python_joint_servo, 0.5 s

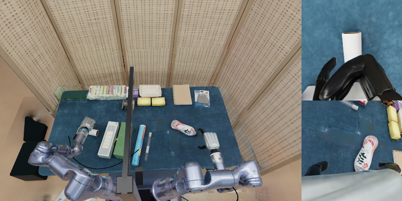R joints 2 -68 1 -92 -92 86 -5, 307 -373 178, 39 53 -75, 89 -2 45, 97, tips -12 76 137, -18 158 142, -26 78 89, -36 77 70, -51 83 61. L joints -38 -73 -10 -88 43 47 50, 439 383 77, 0 2 -100, 96 -29 -1, 63, tips 25 82 126, 41 135 141, 37 73 85, 46 78 65, 62 74 56. Camera -146 -46 1272, 57 -1 -82, -2 -100 0
right.servo_j([0.039, -1.188, 0.021, -1.603, -1.612, 1.500, -0.089])
right.gripper.move(0.097)
right.move_thumb(-0.012, 0.076, 0.137)
right.move_index(-0.018, 0.158, 0.142)
right.move_middle(-0.026, 0.078, 0.089)
right.move_ring(-0.036, 0.077, 0.070)
right.move_little(-0.051, 0.083, 0.061)
left.servo_j([-0.658, -1.283, -0.176, -1.531, 0.754, 0.820, 0.875])
left.gripper.move(0.063)
left.move_thumb(0.025, 0.082, 0.126)
left.move_index(0.041, 0.135, 0.141)
left.move_middle(0.037, 0.073, 0.085)
left.move_ring(0.046, 0.078, 0.065)
left.move_little(0.062, 0.074, 0.056)

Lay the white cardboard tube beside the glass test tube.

left.servo_j([-0.657, -1.354, -0.177, -1.469, 0.726, 0.842, 0.875])
left.gripper.move(0.070)
left.move_thumb(0.024, 0.082, 0.126)
left.move_index(0.042, 0.135, 0.141)
